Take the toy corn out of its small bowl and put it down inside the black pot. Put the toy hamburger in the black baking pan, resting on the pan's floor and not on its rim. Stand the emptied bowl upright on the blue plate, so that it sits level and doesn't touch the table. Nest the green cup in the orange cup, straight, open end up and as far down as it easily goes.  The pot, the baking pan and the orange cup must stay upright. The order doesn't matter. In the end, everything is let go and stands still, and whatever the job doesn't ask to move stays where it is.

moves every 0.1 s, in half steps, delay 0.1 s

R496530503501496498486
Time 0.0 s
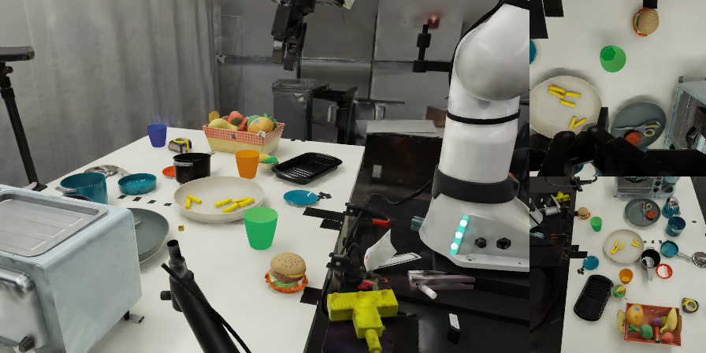C522 R513530454479596479469473409088e627444406

R491560504502492496486
R486586506505488496488
R486572506505490496500
R485574508505490496487
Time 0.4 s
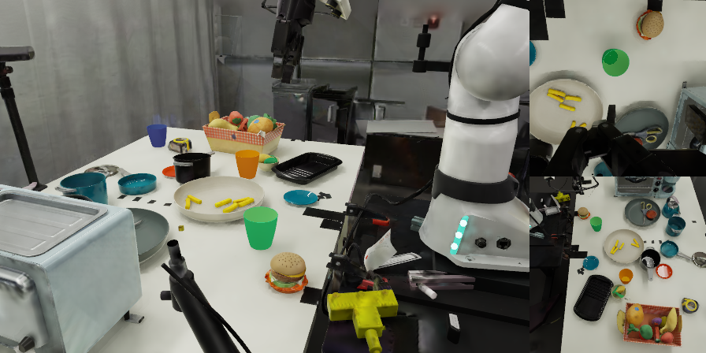C522 R512537454482596479471474408074e624442408

R483578511506488496487
R483588511506486496489
R486570509505488498500
R486574511504488497486
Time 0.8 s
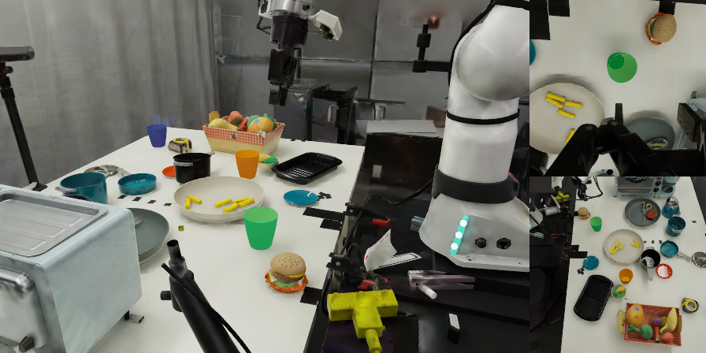C522 R511549455486597480475477406060e616440411

R483578511505488498486
R481590511506486496489
R485572508504490497500
R483576507504490497486
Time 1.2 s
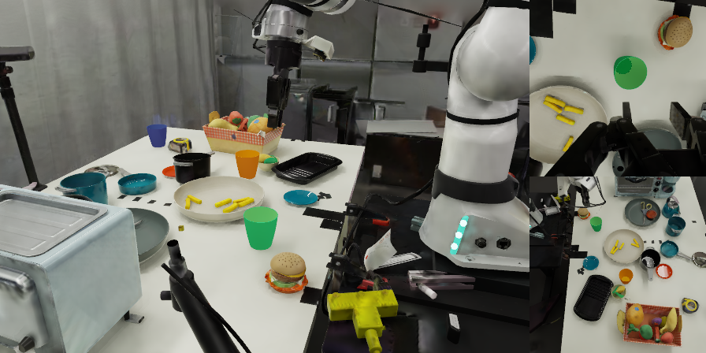C522 R510560456489598482479480404046e607438415

R482580509504488497486
R479590510504488497489
R483572507503490499500
R482576509504490497500
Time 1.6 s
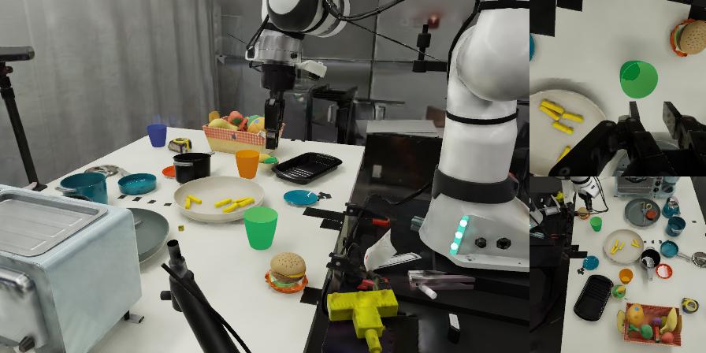C522 R508572456493598483484482403032e596437419

R479580510504488497500
R477584510504488497500
R477570510503490499500
R478564513504492497500
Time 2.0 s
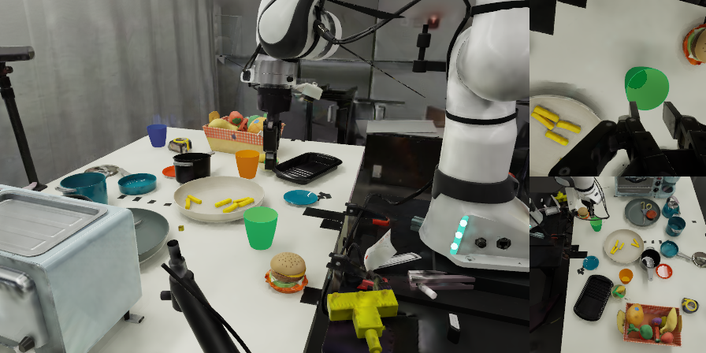C522 R508583456496599484489484402032e584438422

R478556513503492499500
R478548513503492499500
R477542510503494499500
R478536509502494501500
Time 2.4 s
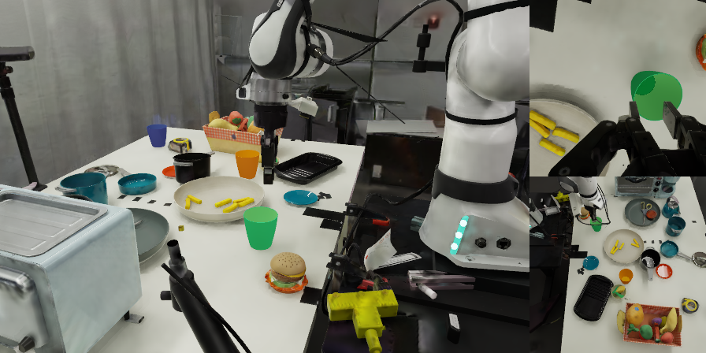C522 R507592457499599485492485401032e574441424

R478530507
R481526506504496502500
R482522504
R482520504504496502500
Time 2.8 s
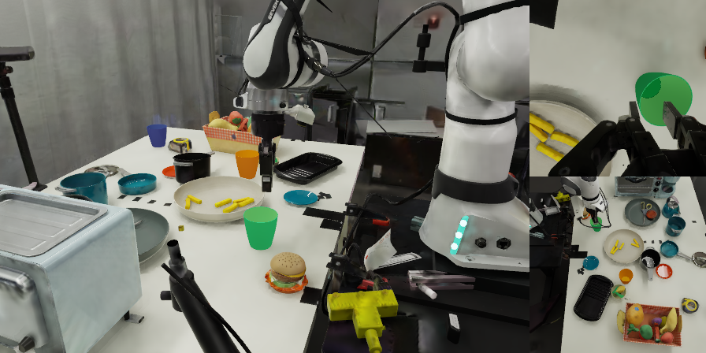C522 R506596458500599486493486401032e569442425

R483520503
R483514503
R485510503
R485504503
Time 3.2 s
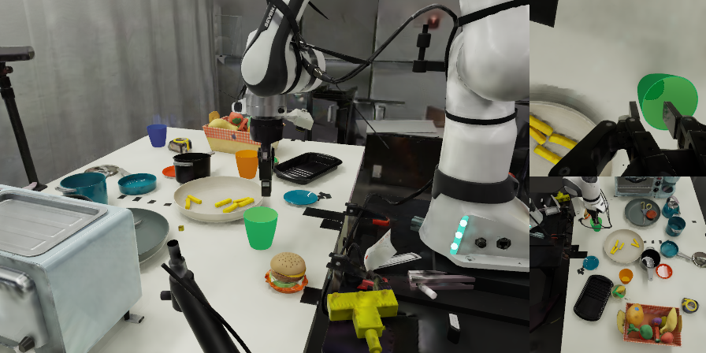C522 R506599458501599487494487401032e566444426

R485502503
R486500502
R486500502
R488500501
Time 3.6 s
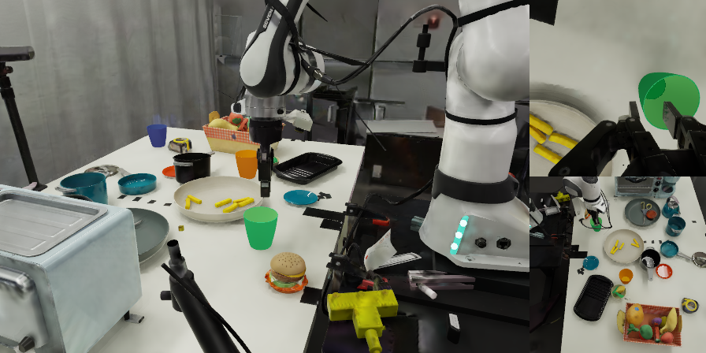C522 R505599458500599487494487401032e565444426

R493500501
hold
hold
hold
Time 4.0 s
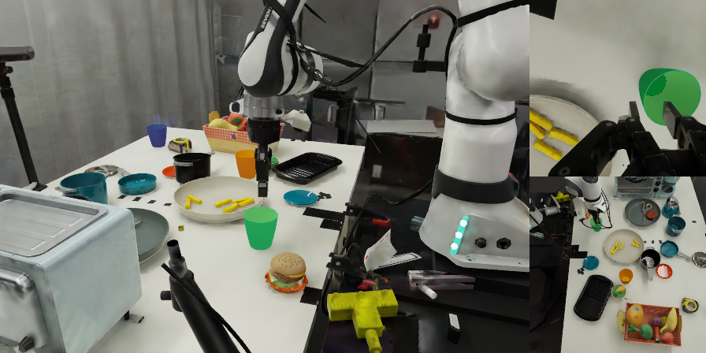C522 R504599459499599487495487401032e564444426

hold
R496514498
R493528496
R494538495
R497542496
R498538499
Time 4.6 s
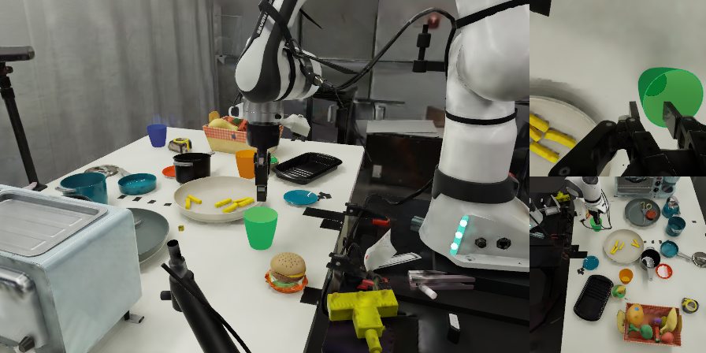C522 R503602458499599487495487401032e562446426

R499530502
R498524504
R500520504
R500520504
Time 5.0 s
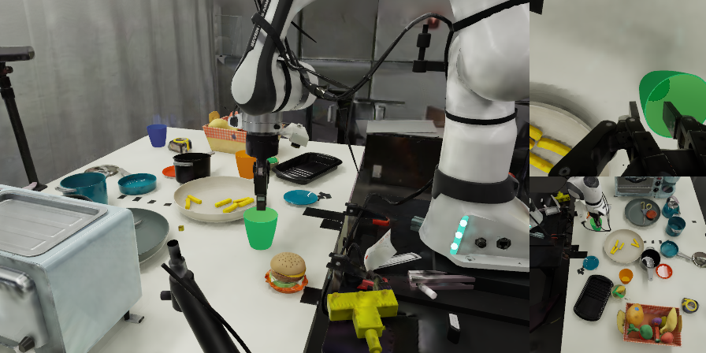C522 R503607457500599488495488401032e557448427

R501520503
R500514504
R500508504
R500502504
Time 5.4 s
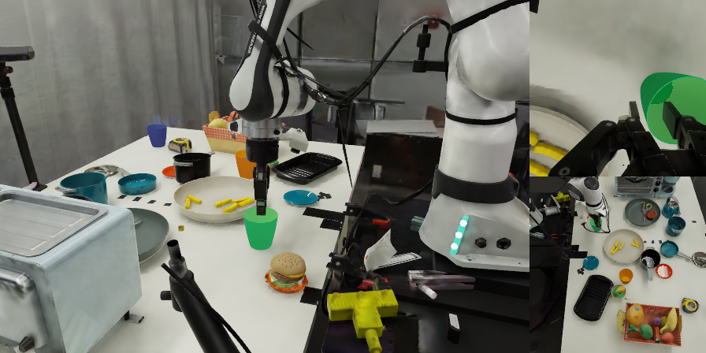C522 R503610456500599488495488401032e555450428

R500500504
R502498505
R502498505
R503498504
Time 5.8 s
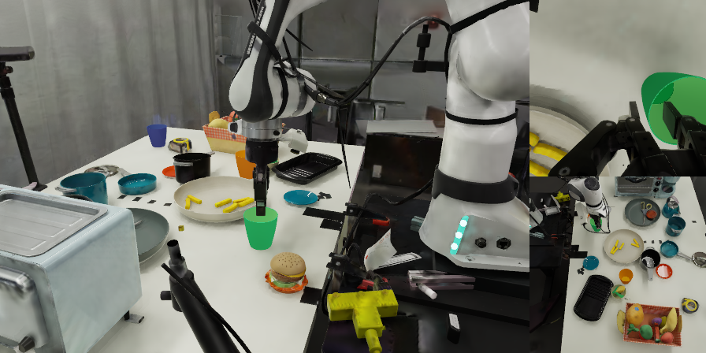C522 R503610457500599488495488401032e554450428

hold
hold
hold
hold
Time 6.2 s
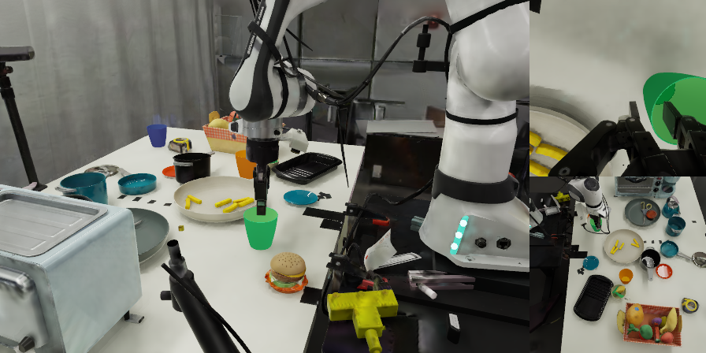C522 R503610457499599487495487401032e554450428

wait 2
R501500498498498499469
R501500498498498499469
R501500498498498499471
R501500498498500499481
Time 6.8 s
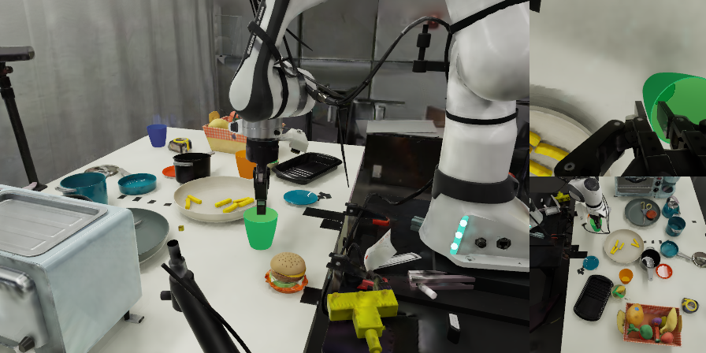C522 R503610457499599487495487401015e554450428

R501500498498500499490
hold
hold
hold
R501454498
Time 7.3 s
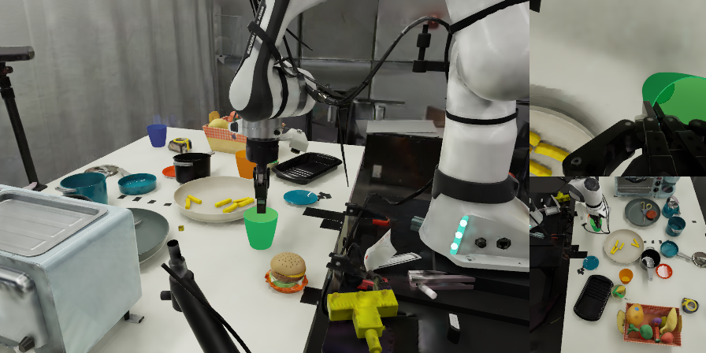C522 R503610457499599487495487401003e554450428

R500408500
R498404530
R495416554
R497440572
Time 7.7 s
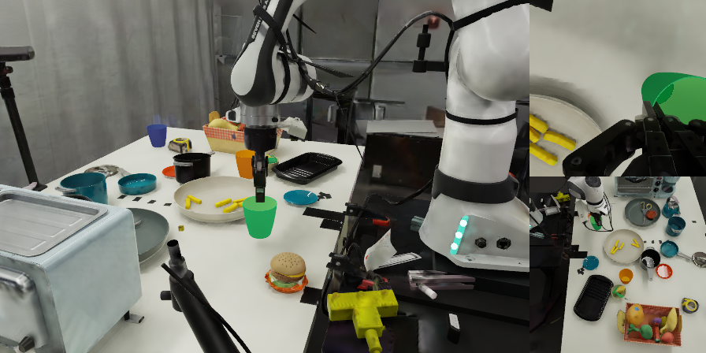C522 R502604459500599486497486401003e559447428

R499468560
R498478566
R496480574
R491478588
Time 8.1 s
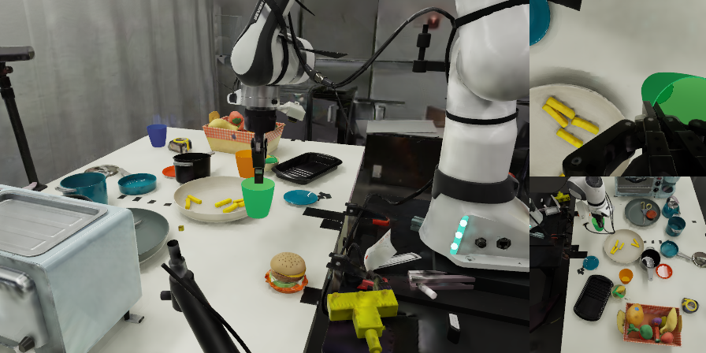C522 R501595470498599486495486401003e564445429

R494484573
R492486577
R492488581
R489486591
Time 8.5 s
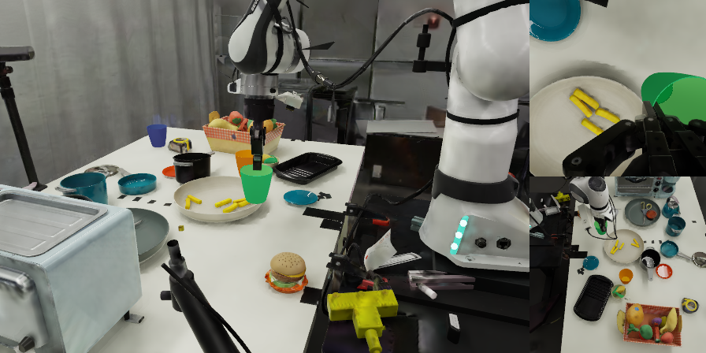C522 R500591481498599486495486401003e564446432

R493490575
R491490579
R491490583503498495497
R488488593503498495497
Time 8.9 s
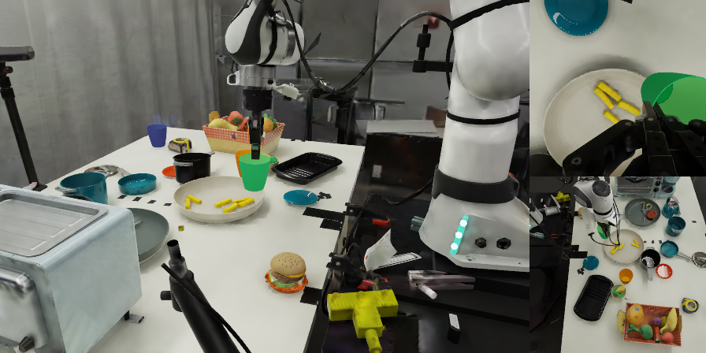C522 R499589490497599486494485401003e562447434

R492492577503498495498
R493492580503496495498
R491492583503496495497
R487490595503496495498
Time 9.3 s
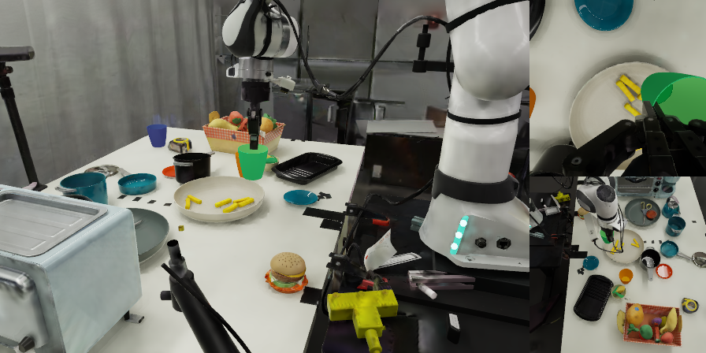C522 R498585503497599486495486401003e560450438

R491494579
R489496582
R489498587
R487496596
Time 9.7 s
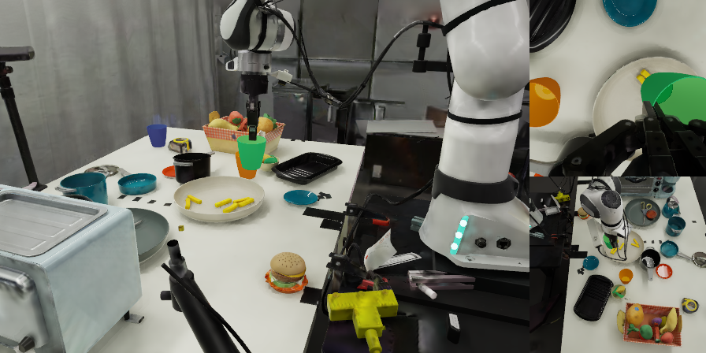C522 R497583514497599486495486401003e557453442

R489498578
R488500581
R485502587
R482502596
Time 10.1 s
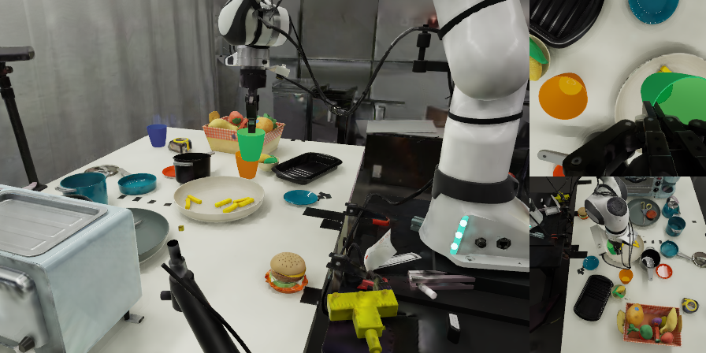C522 R496581526498599486495486401003e555457448

R484504579
R482510583
R479514586
R476514591
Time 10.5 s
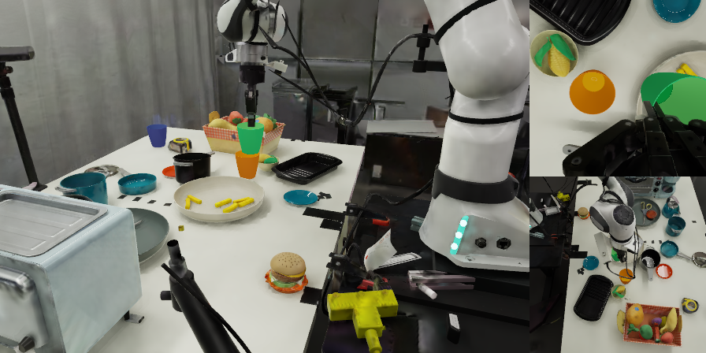C522 R495580538499599487496487401003e552463453

R476516578
R476520569
R474524559
R474524552
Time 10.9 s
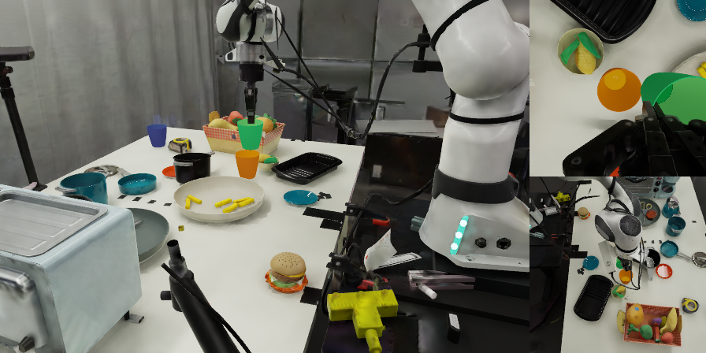C522 R495581549500599487496487401003e550470460

R475522545
R476520537
R479516532
R479514528
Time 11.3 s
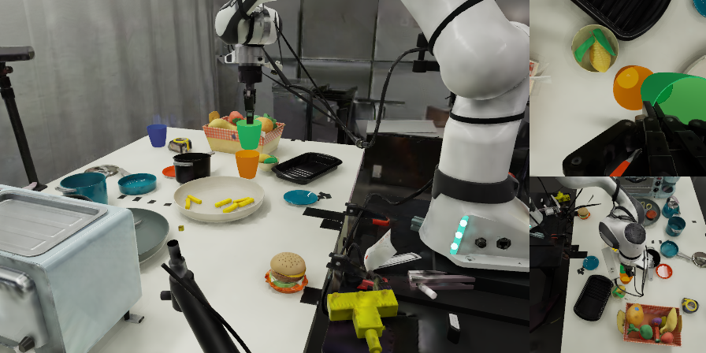C522 R494583554500599487496487401003e548475464

R481514524
R480514521
R480514521
R481512515
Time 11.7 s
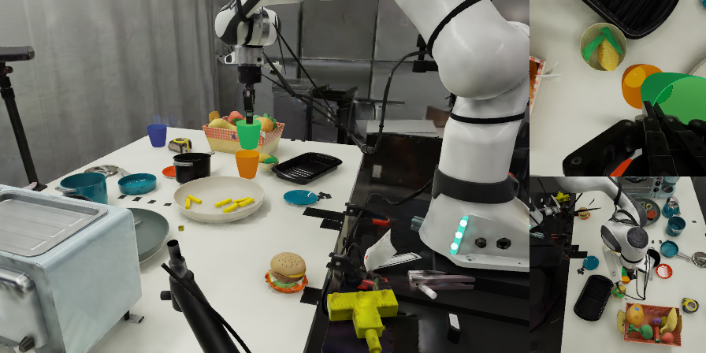C522 R493584558500599487496487401003e548479466

R484510510
R484510505
R484508501
R484508501
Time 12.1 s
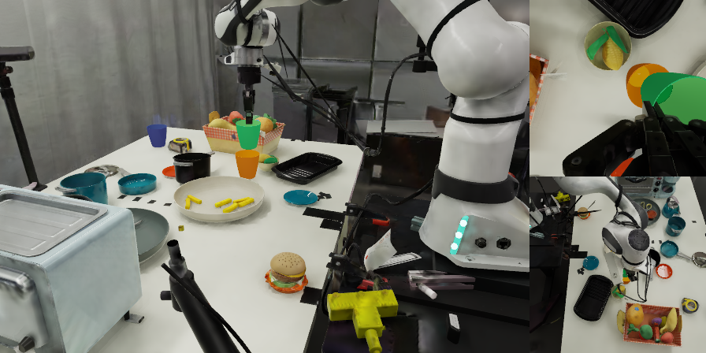C522 R493584560500599487496487401003e548481468

R485508499
R488506501
R493506501
R496502500
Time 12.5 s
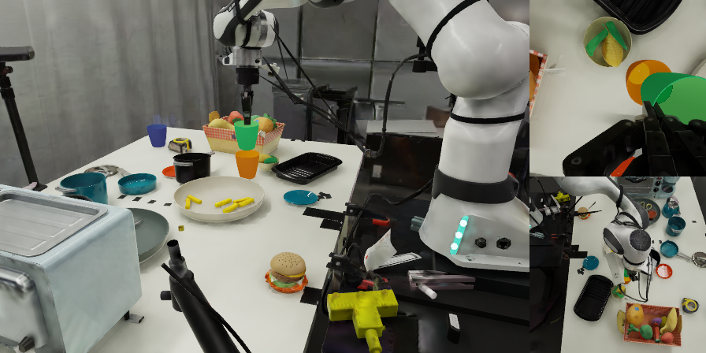C522 R491585560500599487496487401003e547482468

hold
hold
hold
hold
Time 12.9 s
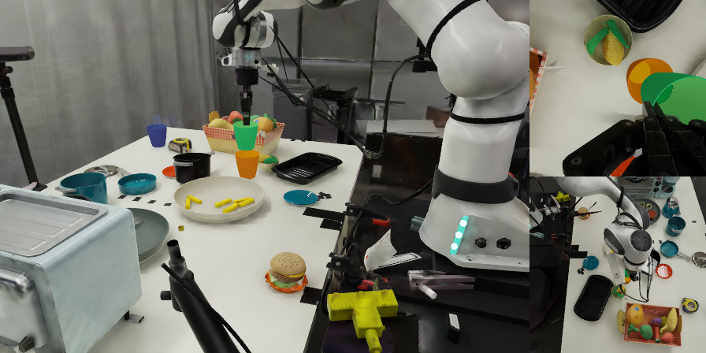C522 R491585560500599487496487401003e547483468

hold
R504508500
R507518504
R505544503
R505560503
R504558506
R502556510
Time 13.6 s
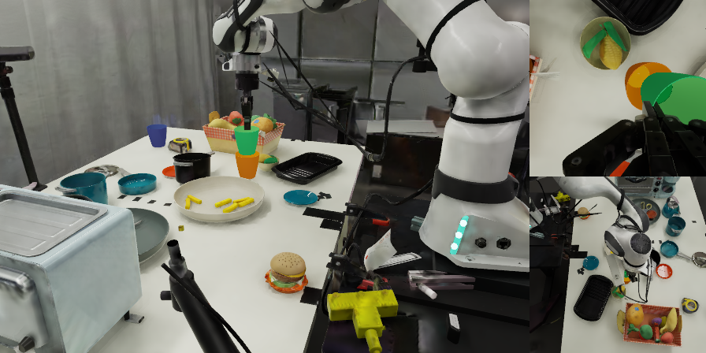C522 R492589559501599485496485401003e547485469

R498548513
R495542513504502505498
R494536512504500505498
R495530513504500505498
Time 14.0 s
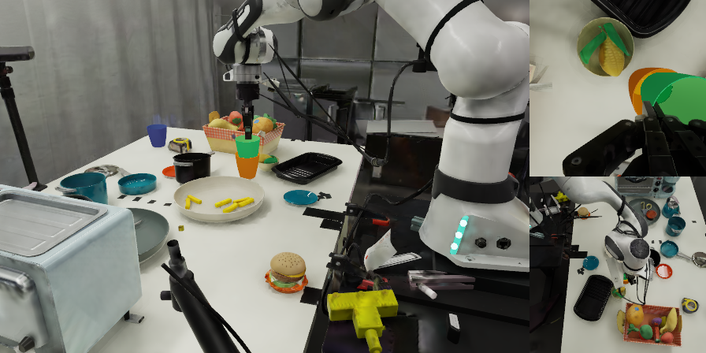C522 R492597559502599485495485401003e545488470

R495526513504500505498
R495524513504500505498
R494524512504500505498
R494524512504500505498
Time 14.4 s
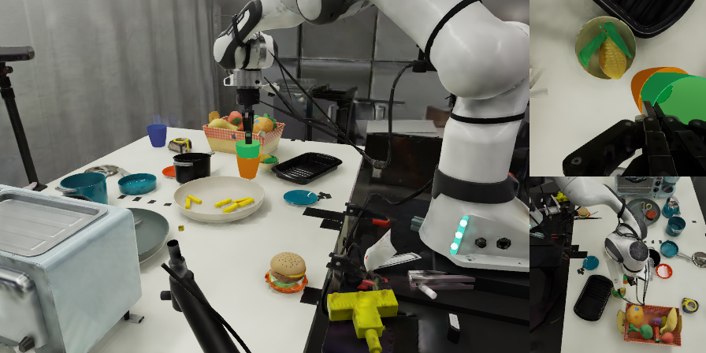C522 R492601559501599485495485401003e545490471

R493520514504500505498
R495518513
R495514513
R495508513504498505498
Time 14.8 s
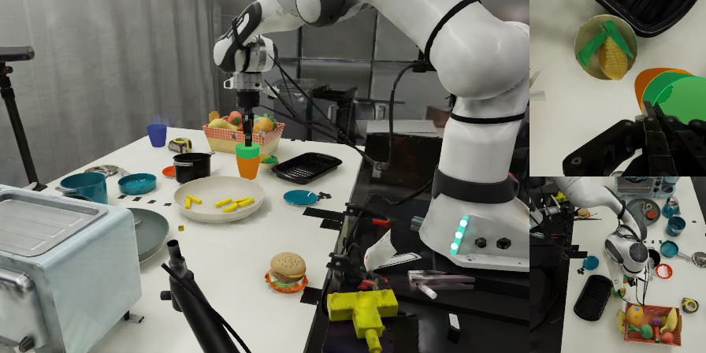C522 R492603559501599485494485401003e545491471

R495506513504498505498
R495506513
R496506512
R498506508
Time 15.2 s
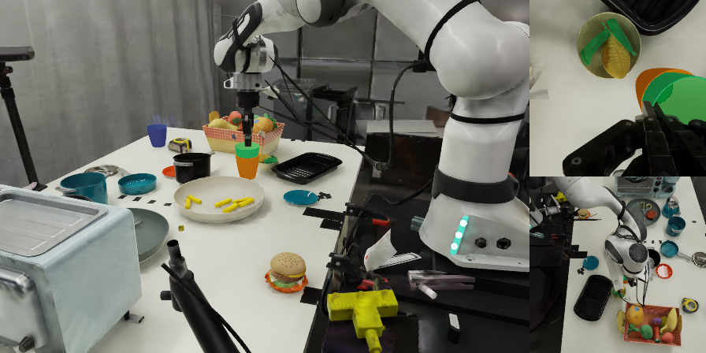C522 R492603560500599486495486401003e545491471

R500506504
R501506503
R502506501
R502506501
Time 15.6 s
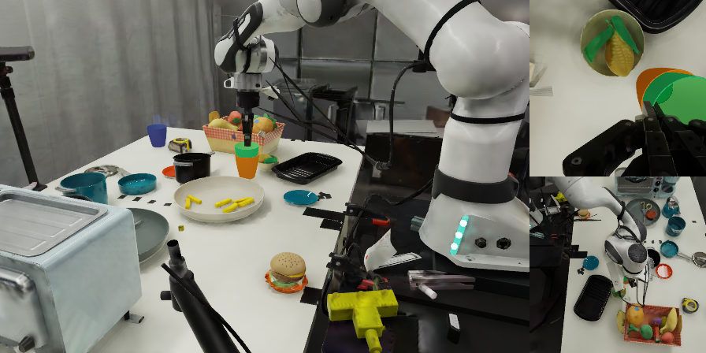C522 R491603560499599487496487401003e545491472

R503506499
R503504499
R503504499
R503504499
R503504499
R504504497
R504504497
R504502497499500497524
R504502497499500497524
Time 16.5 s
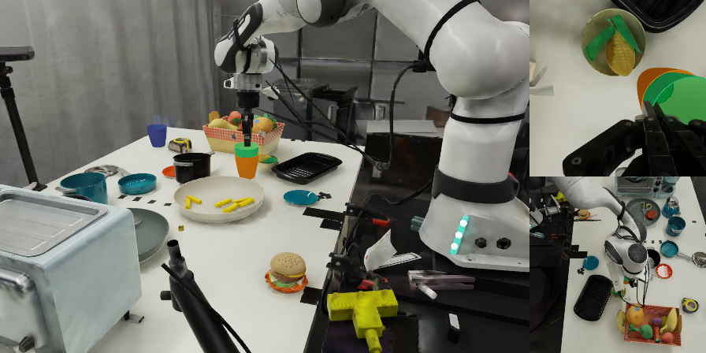C522 R491603561499599487496487401004e545492472

R504502497499500497521
R501492498500500500512
R498454504
R496424507
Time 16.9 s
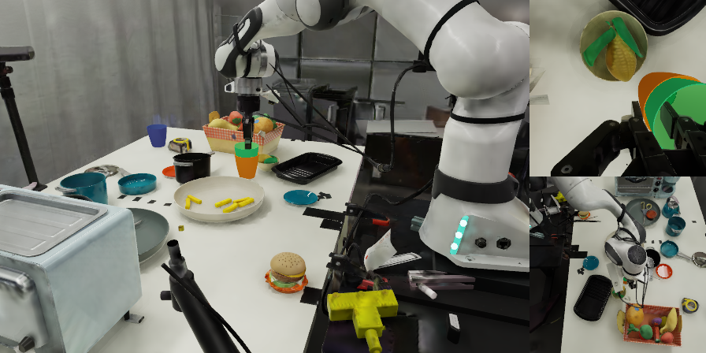C522 R492606560500599487495487401027e545493472

R521418515498490508514
R547424517494478515514
R566456516491472518525
R569484506489472521516
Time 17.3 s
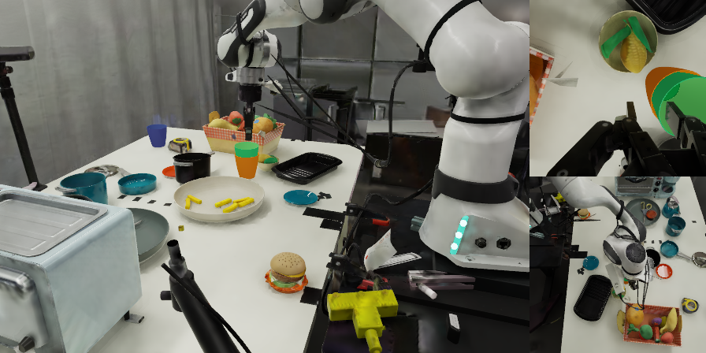C522 R494598566496599490502490401039e548490473

R554502496487474520513
R528502485489482517507
R509502482493486514500
R498504481495488513500
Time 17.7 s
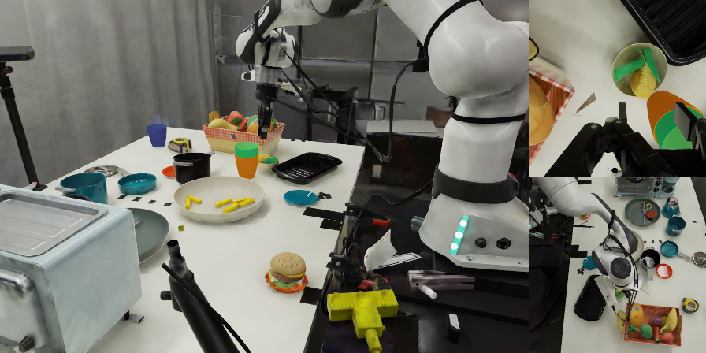C522 R503600569490598485515487402054e554488476

R497506485495488513500
R499506488495490513500
R502506492495492513500
R502508496496492512500
